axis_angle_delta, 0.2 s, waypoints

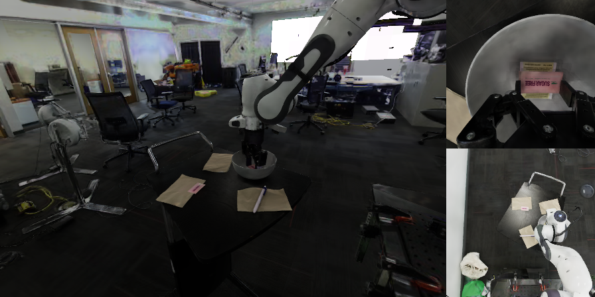R 608 -163 26, 0 0 -100, -77 63 0, 62. Camera 378 542 455, 41 -81 -42, -90 -43 -4

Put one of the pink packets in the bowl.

position: -0.1 0.0 0.3; rotation: -0.84 0.26 -0.47 0.1; gripper: 7.4
